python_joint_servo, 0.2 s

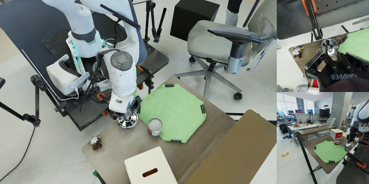R joints -8 24 -2 -146 2 171 0, 434 -82 72, 0 0 -100, 20 98 0, 35. Camera 760 -299 810, -43 37 -82, 65 76 0
arm.servo_j([-0.143, 0.425, -0.037, -2.545, 0.034, 2.978, -0.001])
arm.gripper.move(0.035)

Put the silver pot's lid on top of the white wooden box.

arm.servo_j([-0.148, 0.461, -0.033, -2.532, 0.036, 3.002, -0.003])
